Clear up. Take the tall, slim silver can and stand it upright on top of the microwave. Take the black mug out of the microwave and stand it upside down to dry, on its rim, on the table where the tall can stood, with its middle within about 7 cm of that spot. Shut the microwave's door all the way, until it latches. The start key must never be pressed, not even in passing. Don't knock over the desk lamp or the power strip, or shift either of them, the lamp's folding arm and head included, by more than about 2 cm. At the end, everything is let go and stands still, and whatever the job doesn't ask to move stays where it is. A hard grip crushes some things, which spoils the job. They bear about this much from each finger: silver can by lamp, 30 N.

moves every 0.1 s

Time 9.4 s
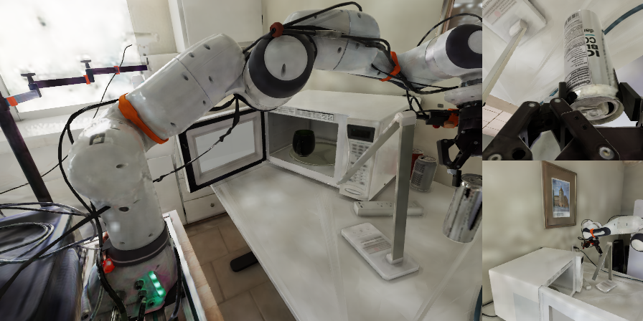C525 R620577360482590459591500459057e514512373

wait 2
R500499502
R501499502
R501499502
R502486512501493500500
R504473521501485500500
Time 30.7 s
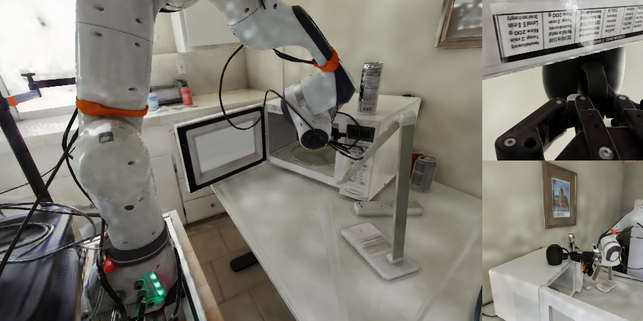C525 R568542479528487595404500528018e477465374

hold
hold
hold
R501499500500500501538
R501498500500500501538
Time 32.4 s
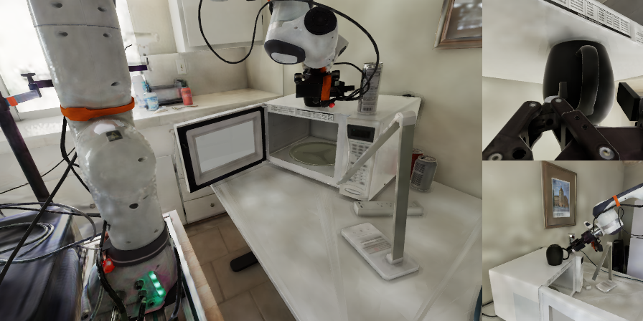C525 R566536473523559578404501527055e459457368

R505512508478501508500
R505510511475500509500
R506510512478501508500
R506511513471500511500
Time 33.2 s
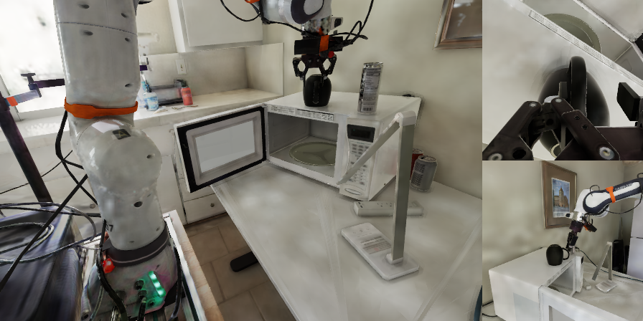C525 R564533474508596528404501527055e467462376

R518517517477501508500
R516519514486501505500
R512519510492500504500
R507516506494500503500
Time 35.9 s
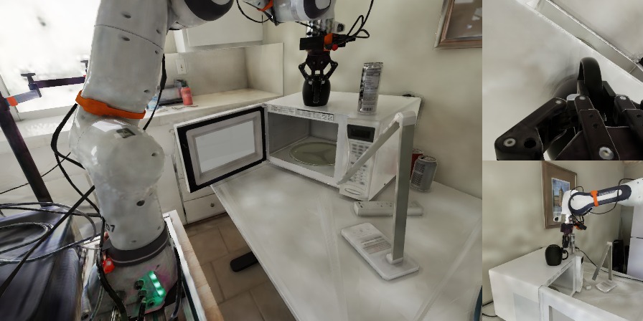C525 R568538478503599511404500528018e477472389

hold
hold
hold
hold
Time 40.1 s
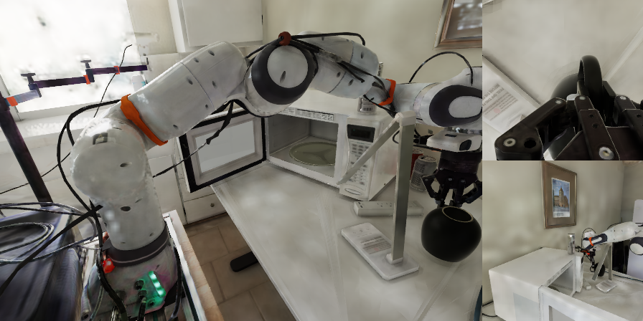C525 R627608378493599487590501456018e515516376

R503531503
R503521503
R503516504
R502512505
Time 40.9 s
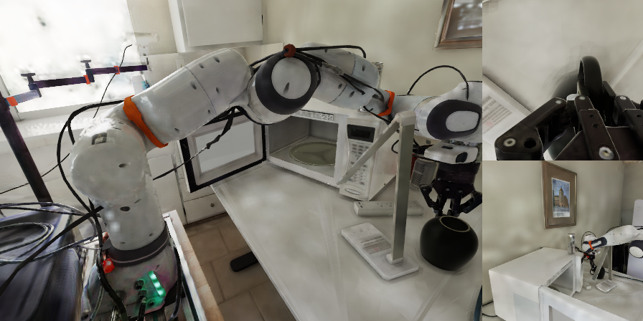C525 R628614378493599487589500455018e516520376

R500511504
R500511504
R500511504
R500510503
R499508501
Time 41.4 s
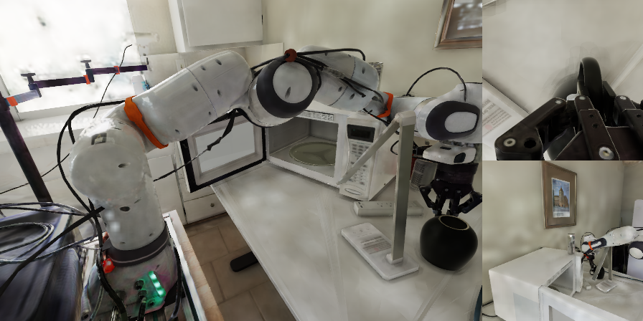C525 R628615379493599486589500455018e516522376

R499507500
R498507500
R498507500
R498507500
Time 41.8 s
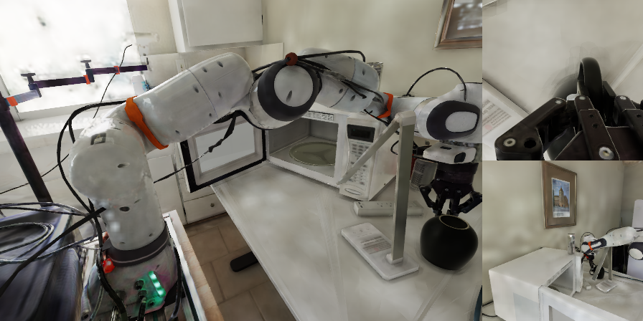C525 R628615379493599485589500455018e516523375

R498507500
R497507500500500501527
R497506500500500501527
R497505500500500501527
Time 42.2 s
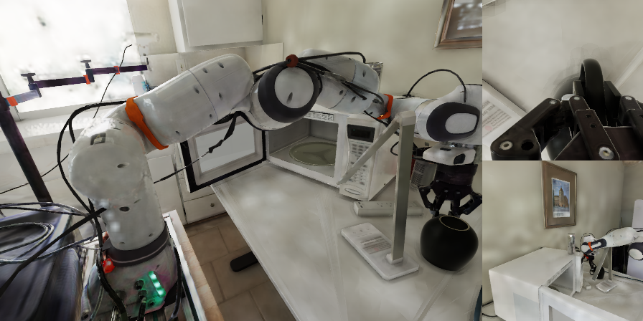C525 R628617379492599485589500455031e516524375

R499501500500499500518
R501482502500499500509
R503466503
R502443504
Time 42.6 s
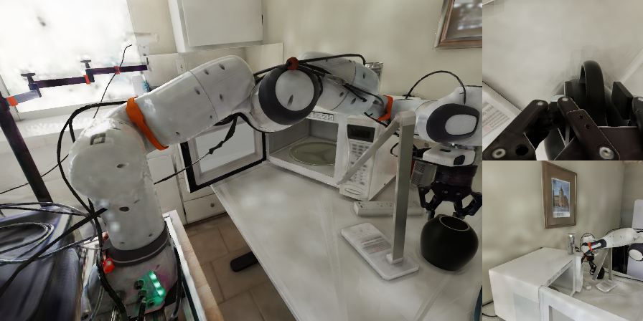C525 R628616379493599485590500456045e516524375

R498426504
R491410505
R486401505
R480398506
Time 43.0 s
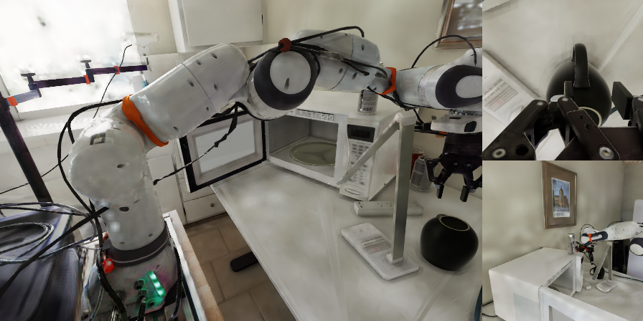C525 R629594380494599485590499456045e515516375

R476398507
R468401510499498502500
R463404512499496502500
R450412518500491502460
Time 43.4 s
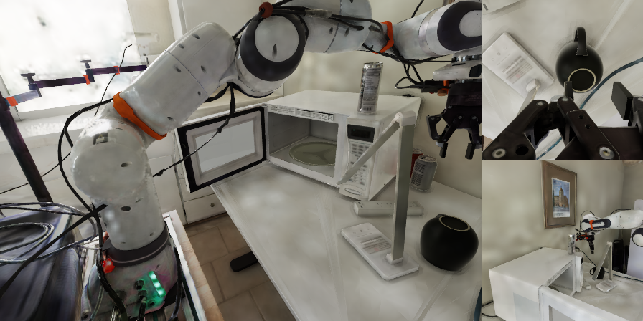C525 R625565384496599484590497457044e510502376

R437420523500486503460
R419434529501479504460
R405446533502474505467
R395461537503470505478
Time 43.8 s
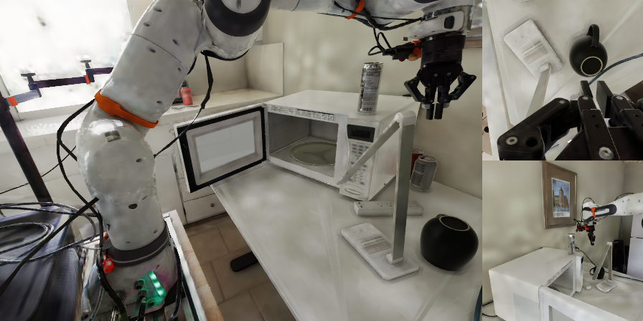C525 R612543394500598481596495474008e495483380

R388474537504467506487
R382488535504467507500
R381498535504467507500
R384501538504468505500
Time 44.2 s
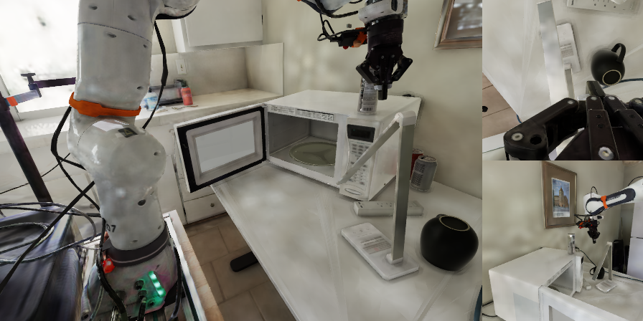C525 R586534407502598480600498503001e473464376

R388499541505468503500
R391499543505470503500
R395501543505472502500
R399503543504474502500
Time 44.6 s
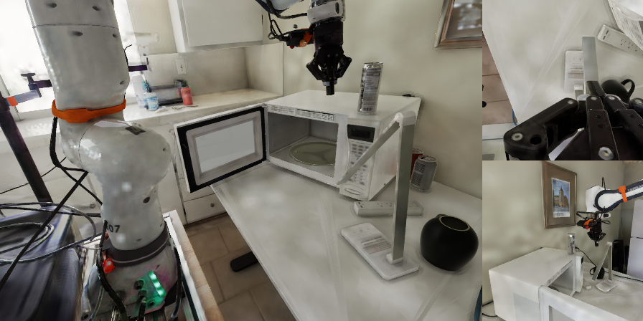C525 R561532422505598482596500527001e459456367

R403506544503476502500
R406508544503478502500
R409508545503479501500
R412508544502480501500
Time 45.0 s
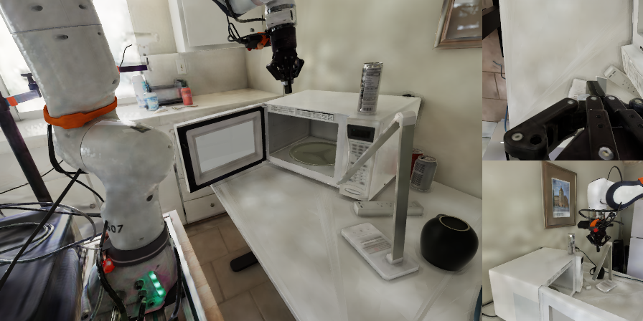C525 R532532441508599485586501550001e450454361

R413507544502480501500
R414507544502481501500
R415506545502481501500
R415506546502481502500
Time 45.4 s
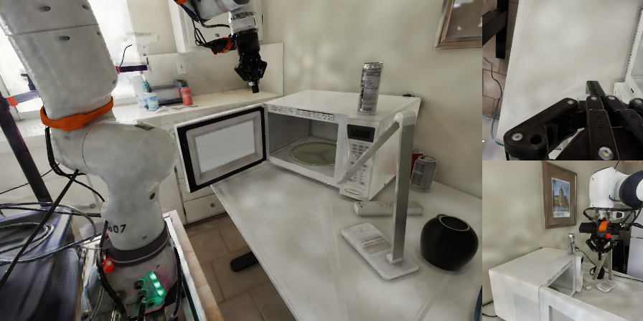C525 R508532458512598487574500567001e445453361

R415506546502482502500
R416506548502482503500
R418507550502482503500
R419506553501482504500
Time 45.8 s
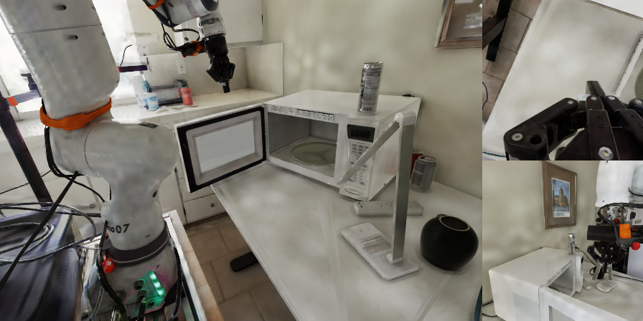C525 R483532473514599491560499580001e443454364

R420505555501482504500
R421506556500482504500
R421508557500482503500
R433529547499484503500
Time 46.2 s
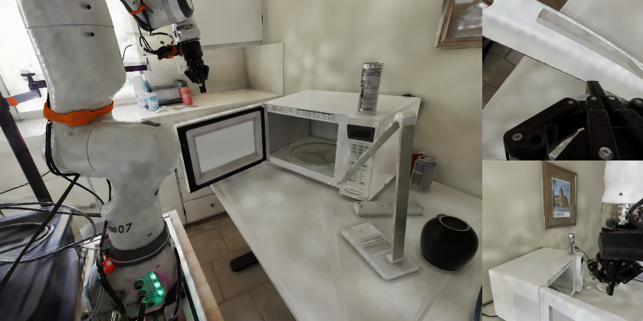C525 R459534490514599495544498590001e442456374

R444549538499486503500
R469571519499491502500
R490584503499495501500
R503577491
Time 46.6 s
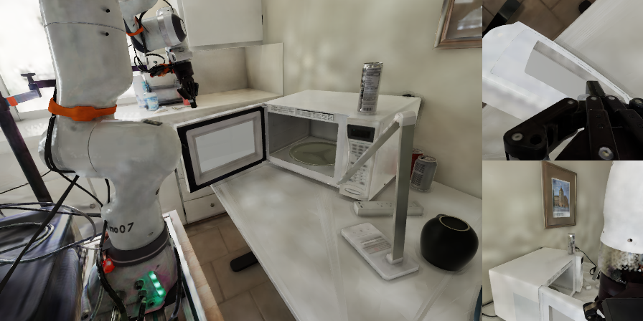C525 R448553499513599495535500594001e442459384

R507565483
R505538483
R503517485
R501503487
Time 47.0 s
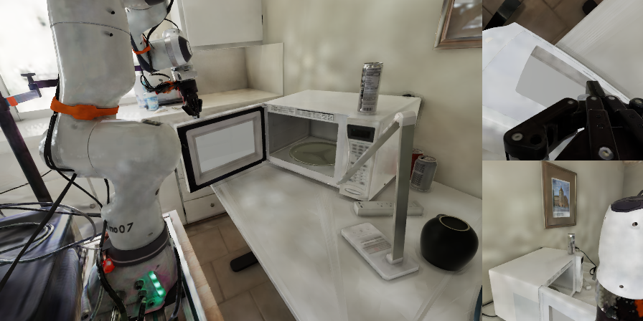C525 R450566498512599494535501594001e443461388

R500499488
R500499488
R500499488
R500500489
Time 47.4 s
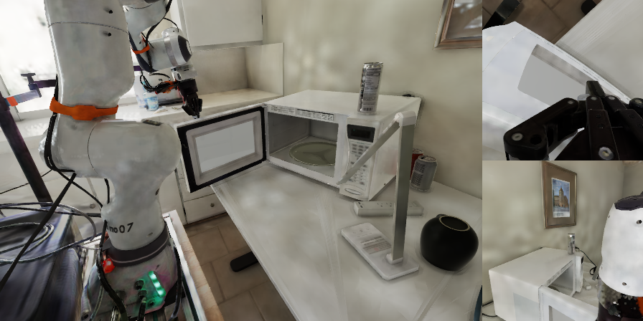C525 R450565496513599495535500594001e443460386

R499501492
R498501496
R498501499
hold
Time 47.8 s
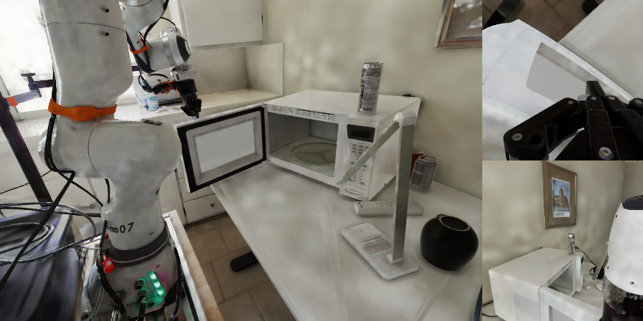C525 R450565494513599496534500594001e442459384

R500501502
R500501502
R500501502
R500501502
R500501502
R500501502
R499501502
R499501502
R499501502
R499501502
R500501502
R500500502
R500499502
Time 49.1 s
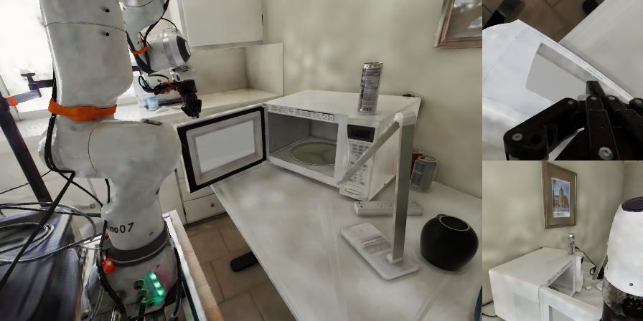C525 R450566494513599495534500594001e442459384

R500499502
hold
hold
R505500494
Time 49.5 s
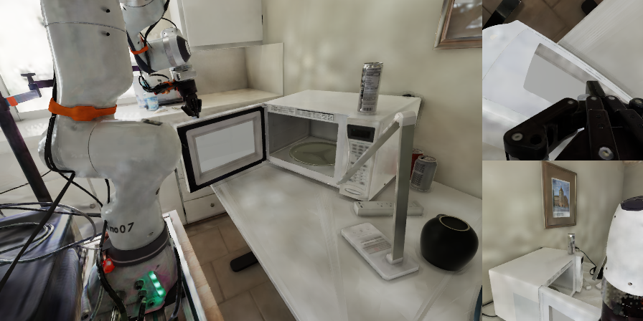C525 R450566495513599496534500594001e442459384

R509500488499502500500
R514500481
R517500474499500500500
R516499469500498500500
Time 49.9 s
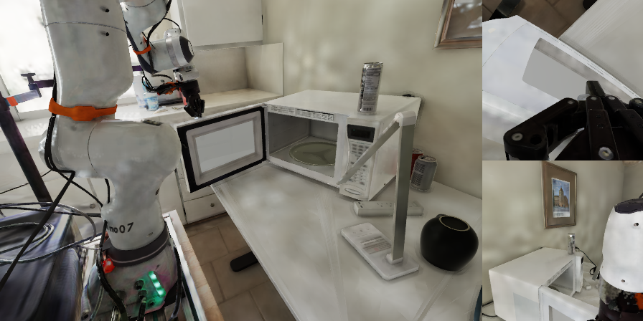C525 R454566493513599494536500593001e443459384

R514497466500495500500
R514496463501491501500
R516496460501489501500
R522497454501487501500
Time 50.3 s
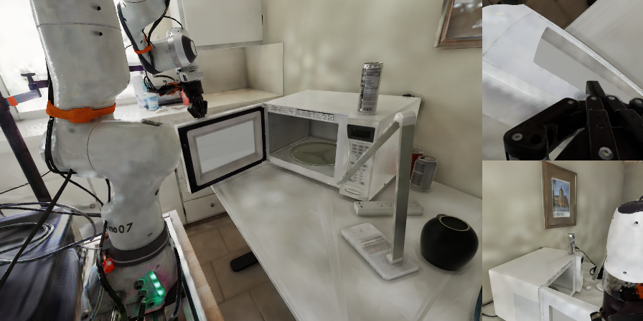C525 R457566488513599495532501595001e443457379

R528497448501486500500
R536497443501484500500
R542497439501482500500
R550497438501480500500
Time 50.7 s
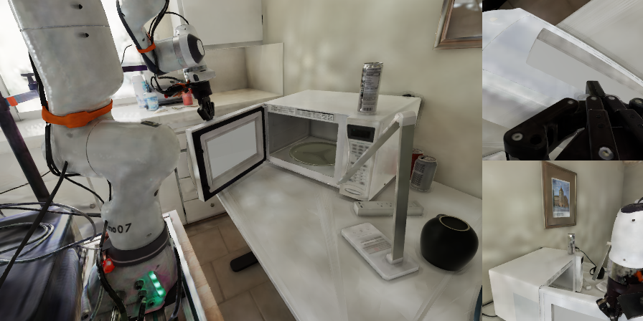C525 R469566474513599496518501598001e443454368

R555498437501478500500
R559498441501477500500
R562499445501477500500
R564499452501476499500
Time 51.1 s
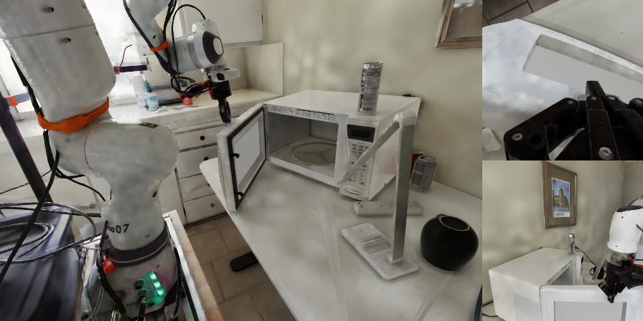C525 R488566460512599499499501600001e443453357

R566499458501476499500
R567500466501476498500
R569500472501476498500
R571501480500476498500
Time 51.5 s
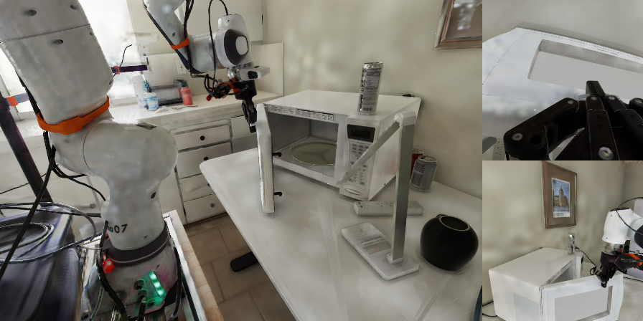C525 R507565452512599503481499598001e445453354

R573502488500476498500
R575502499499476499500
R576503507499477499500
R572504513499478499500
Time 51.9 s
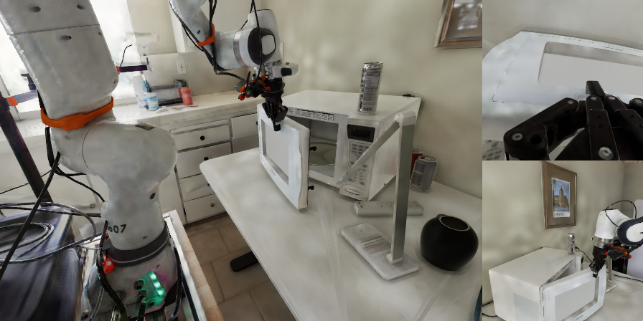C525 R530564449512599507459498591001e451454360

R568505517498480499500
R559505519498482499500
R552505520498484499500
R544504520498486500500
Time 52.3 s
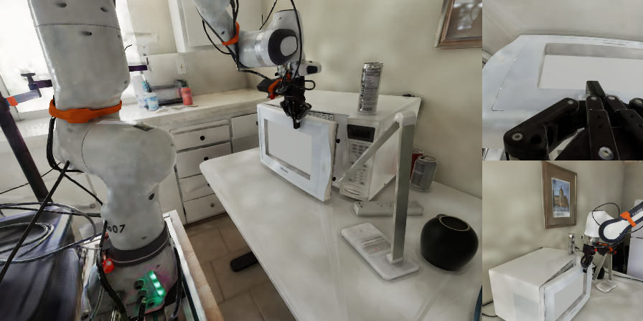C525 R546565454512599509447499585001e457457371

R538503519498488500500
R533501517498490501500
R529500517498492501500
R526500516498493501500
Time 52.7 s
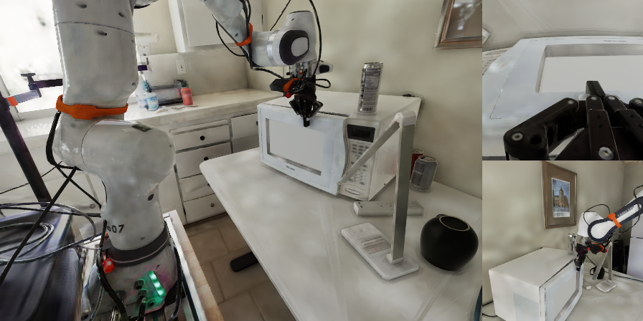C525 R556566459511599509440499580001e462461380

R526500517498494501500
R531499521499494499500
R535499524500494498500
R534499524501494498500
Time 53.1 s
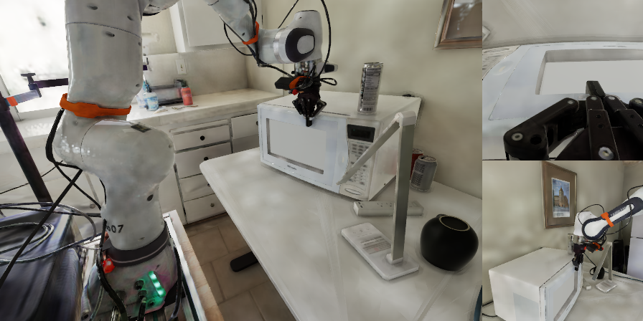C525 R558566461507600507437499578001e465463383

R537498527502495496500
R537498527503496494500
R537498527504497493500
R537498527505498492500
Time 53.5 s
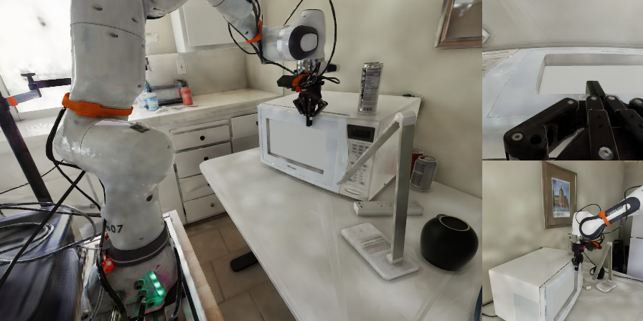C525 R558566461503600504435499576001e467465385

R537499527505498491500
R529498520505498491500
R521497513505498491500
R508496501505498491500
R494495490505498491500
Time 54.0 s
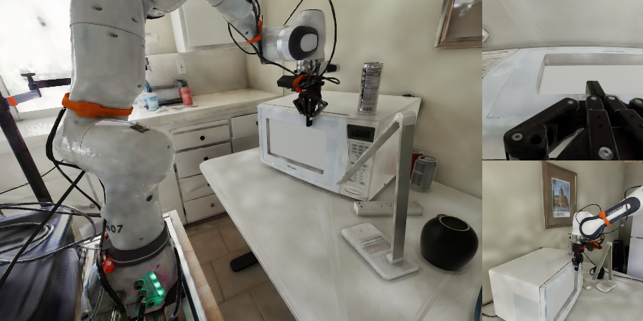C525 R558566461504600505435498576001e466464384

R481484478505498491540
R467474466503498493540
R455459458502499496540
R446449454502499498540
